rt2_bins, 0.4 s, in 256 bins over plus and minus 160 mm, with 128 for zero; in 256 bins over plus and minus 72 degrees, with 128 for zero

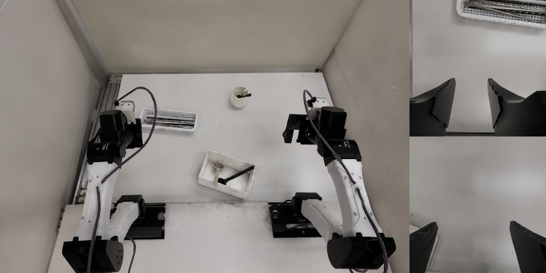R 246 -287 220, 74 8 -67, 2 -100 -9, 91. L 244 307 210, 73 1 -68, 1 -100 0, 45. Camera -173 53 951, 49 -1 -87, -2 -100 0

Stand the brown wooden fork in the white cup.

0 128 129 128 129 128 128 0 128 128 128 128 128 128 130
